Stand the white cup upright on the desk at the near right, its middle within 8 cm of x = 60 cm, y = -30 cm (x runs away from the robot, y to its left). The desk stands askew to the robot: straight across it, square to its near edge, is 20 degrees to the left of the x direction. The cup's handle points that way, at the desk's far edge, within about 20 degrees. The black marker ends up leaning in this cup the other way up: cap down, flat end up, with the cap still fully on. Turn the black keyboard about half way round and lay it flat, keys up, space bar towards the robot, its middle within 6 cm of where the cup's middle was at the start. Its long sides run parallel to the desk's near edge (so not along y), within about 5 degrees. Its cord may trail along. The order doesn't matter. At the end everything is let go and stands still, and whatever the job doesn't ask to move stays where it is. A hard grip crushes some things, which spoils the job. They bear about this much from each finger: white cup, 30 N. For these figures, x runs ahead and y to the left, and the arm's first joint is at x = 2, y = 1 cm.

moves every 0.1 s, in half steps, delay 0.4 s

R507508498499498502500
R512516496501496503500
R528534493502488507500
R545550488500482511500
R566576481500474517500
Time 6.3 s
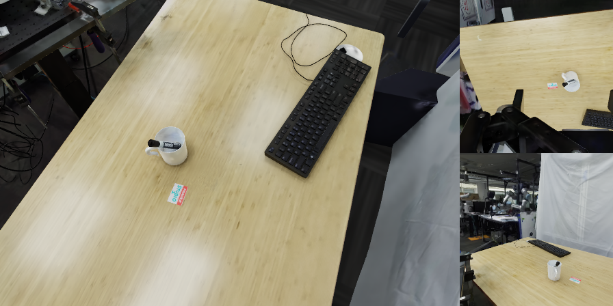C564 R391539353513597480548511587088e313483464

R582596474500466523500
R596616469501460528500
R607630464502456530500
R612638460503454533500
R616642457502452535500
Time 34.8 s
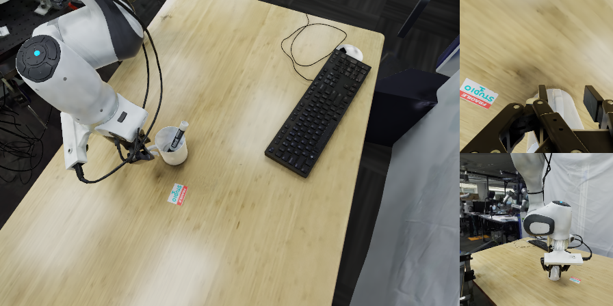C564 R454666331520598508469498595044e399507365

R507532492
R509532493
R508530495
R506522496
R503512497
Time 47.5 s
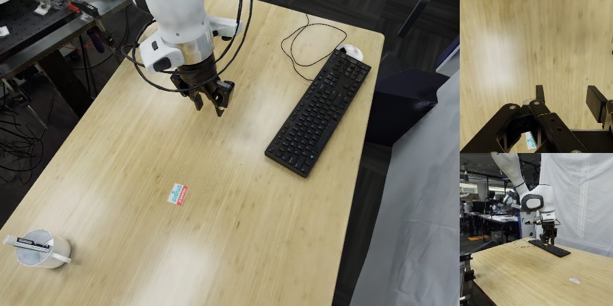C564 R495644349516598493592482465050e426501410

R625550577463432491500
R631554573461432490500
R637556573461432490500
R640554572462432488500
R641554568460434488500
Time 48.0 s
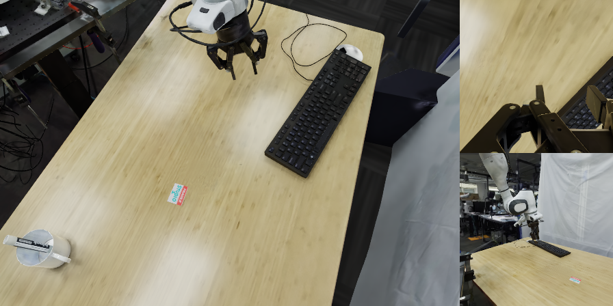C564 R516645376527596487595476518050e429505421

R628548551464442489500
R616544538465450490500
R593536512474462490500
R576528496477474492500
R556520475485484495500
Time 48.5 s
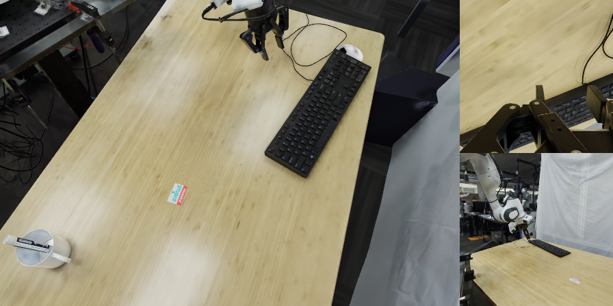C564 R534652399538591484578478559050e434517431

R541514464488492493500
R531510460491496495500
R525508460492500497500
R521508461492500497500
R521510461492500497500
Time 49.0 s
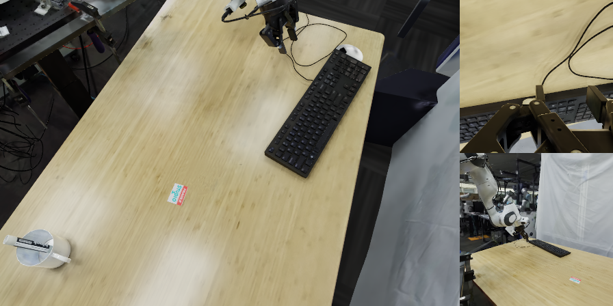C564 R547657411545588483560484579050e436529437

R518510468
R515506482
R513502494
R508496501
R504494501
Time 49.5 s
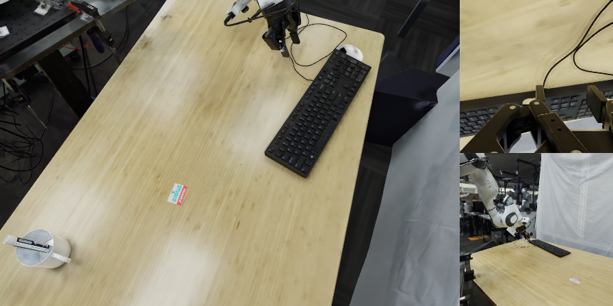C564 R549658407546587481559486580050e436532437

R500496500
R496498499
R494500498
R494500500
R496498501
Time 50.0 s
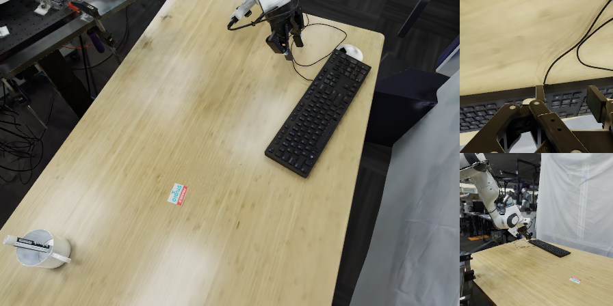C564 R551658406548586480558486580050e436535437

R495498502
R497498503
R497498503
R497498503
R500502500502504501472
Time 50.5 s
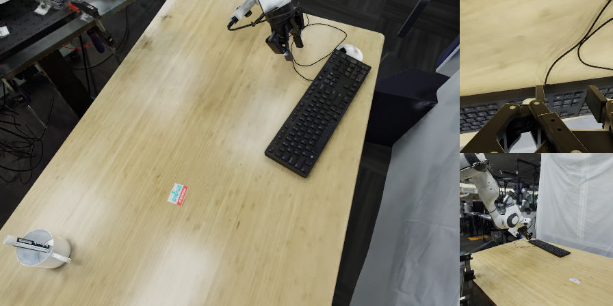C564 R551658405547586480559486580050e436535437

R503508499504508499472
R513524492505520498476
R524536487508530496486
R536552483506536494500
R541564485505540491500
R541568492503532491500
R539566497502524490500
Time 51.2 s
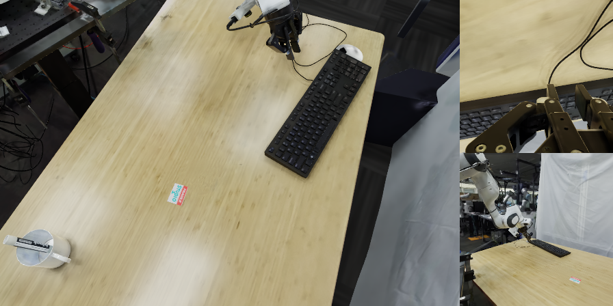C564 R551659404545587480563485576024e436536437

R533556503501514492500
R526546503498508493500
R524534504498504493500
R520526503500504494500
R518520504500504494500
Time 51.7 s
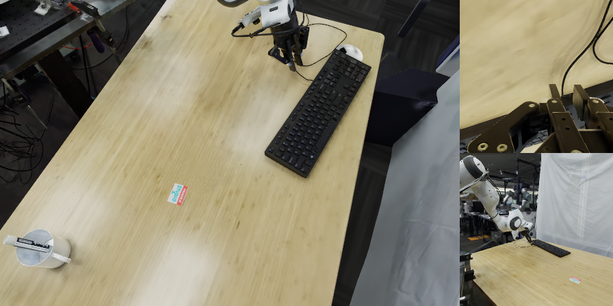C564 R554668401541588475576481562021e436549438

R515516501499504496500
R513514500
R511512500
R510512502e497518484
R508510501e498516487
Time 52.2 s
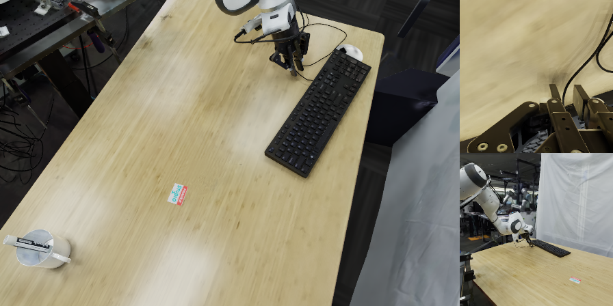C564 R556673401542587475577481561021e435556437

R508510501
R508508501
R507508505
R505508504
R503504503
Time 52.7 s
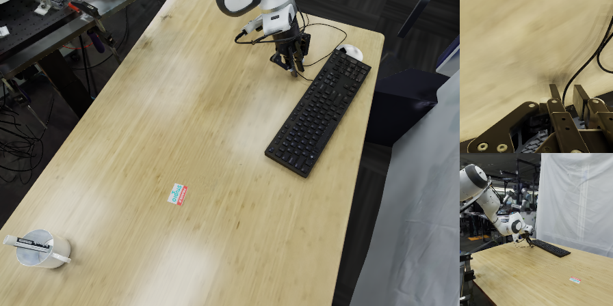C564 R556673401542587474578481560021e435557436

hold
hold
R503498499
hold
hold
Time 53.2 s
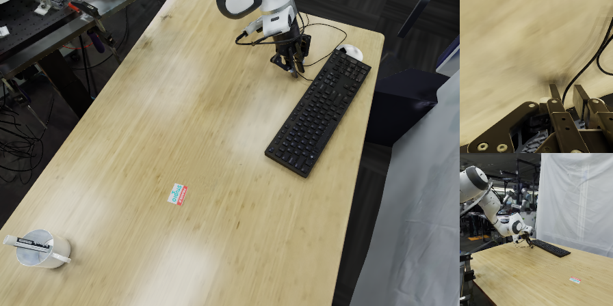C564 R557675401542587474578480559021e435559435

hold
hold
R500500500500500500478
R500500500500500500478
R500500500500500500482
R500500500500500500493
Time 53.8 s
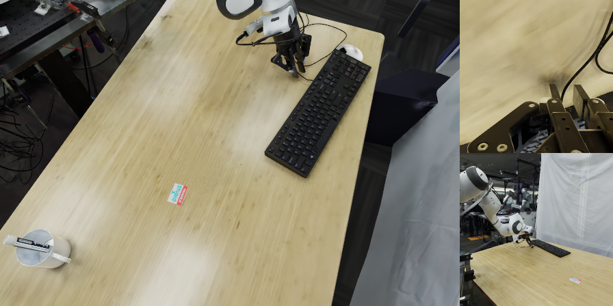C564 R557675401543586474578479559021e435559435

hold
hold
hold
hold
hold
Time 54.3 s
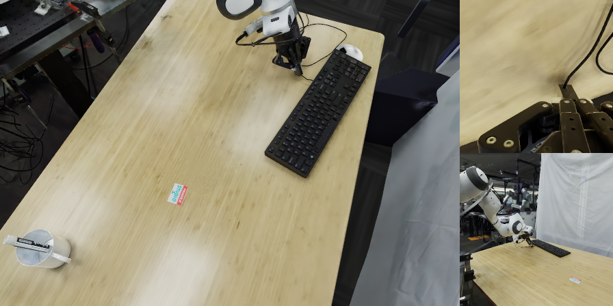C564 R557675401543586474578479559002e435560435

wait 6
R499498504
R497496508502498501499
R494496521503496503499
R492494533505494504499
R488490551507490509499
R482488568510486512499
R472488588517482519499
R463488602521478525499
R448488613524472534499
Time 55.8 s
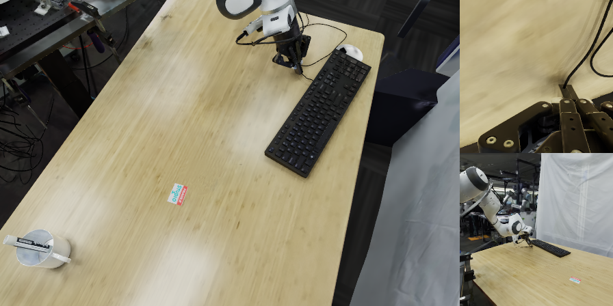C564 R558675403544586475577478560002e435559435

R437486622524468539499
R416486621519464543499
R398486616513460545499
R375490604505458544499
R360490592501454543499
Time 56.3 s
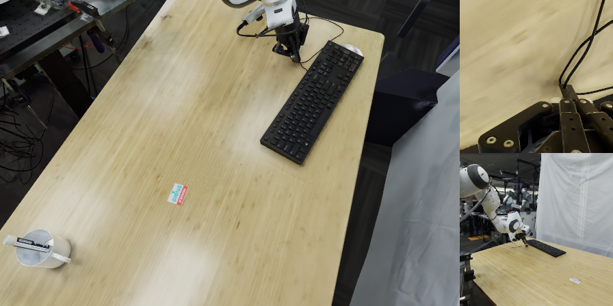C564 R556674417539591488573477565002e436554435

R345490576498454542499e495382519
R334488565496452541499e491380518
R326486552497452537499
R319484541498450535499
R315482529498450529499
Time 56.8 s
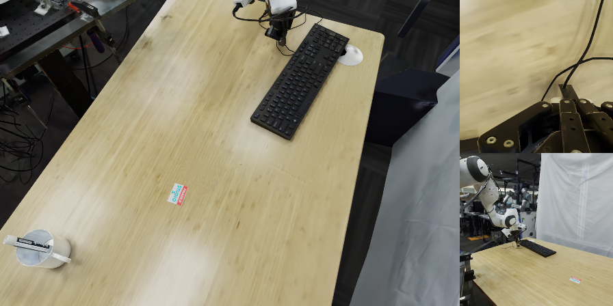C564 R545674432521598499560488579002e437543436

R313482522498450523499
R313480511498450516499
R310480502500450513499
R310480489500448511499
R312478479500446511499
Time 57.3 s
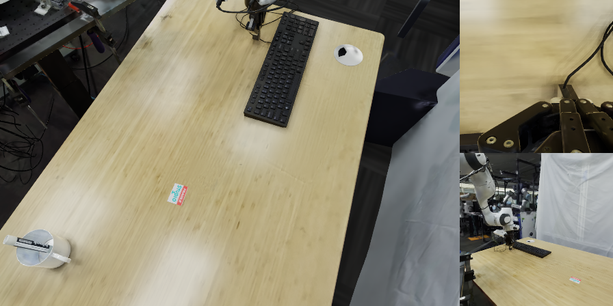C564 R524675439506600500537498593002e436530437

R317476466502444513499
R322476457501442515499
R329476444502442518499
R336478436502442518499
R344480426503442520499
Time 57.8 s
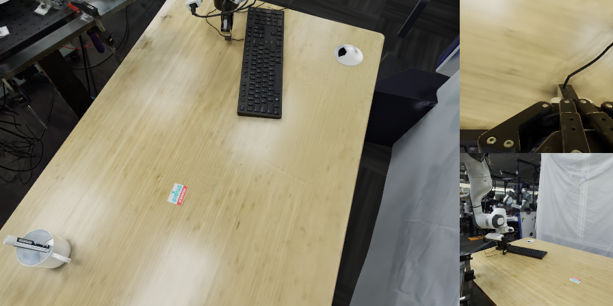C564 R501675438504600499507500600002e433518434

R350480420505442521499
R359480413505442521499
R367480409508444520499
R373482403508450518499
R378482403509454516499
